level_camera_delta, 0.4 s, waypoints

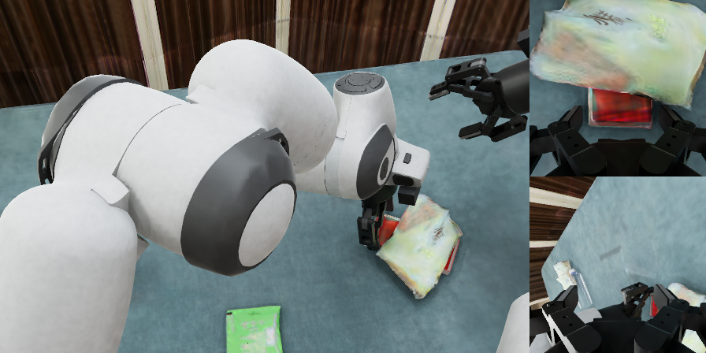R 299 670 655, -64 72 27, 66 70 -28, 85. L 208 864 563, 23 97 -10, -39 0 -92, 85. Camera 887, 0 79 62, 100 0 0

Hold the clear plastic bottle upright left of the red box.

R501500500500500500500 L476452510498490504501
